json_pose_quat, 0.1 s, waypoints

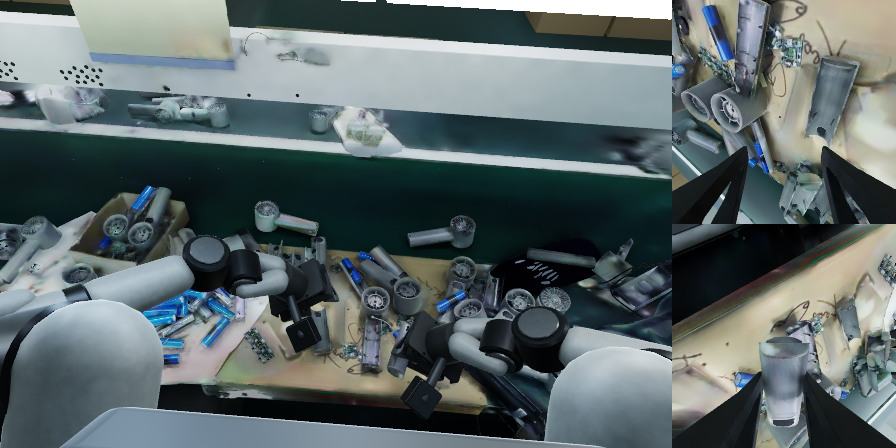R 314 -97 80, 19 47 -86, 32 80 51, 31. L 397 53 87, 22 -49 -84, -24 81 -53, 57. Camera -24 10 758, 68 3 -73, 8 -100 3
{"right": {"position": [0.314, -0.097, 0.080], "rotation": [0.053, 0.183, 0.947, 0.259], "gripper": 0.031}, "left": {"position": [0.397, 0.053, 0.087], "rotation": [0.073, -0.148, 0.949, -0.269], "gripper": 0.057}}

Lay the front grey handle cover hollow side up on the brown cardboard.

{"right": {"position": [0.324, -0.083, 0.094], "rotation": [0.037, 0.187, 0.922, 0.337], "gripper": 0.000}, "left": {"position": [0.392, 0.054, 0.094], "rotation": [0.051, -0.169, 0.921, -0.348], "gripper": 0.058}}
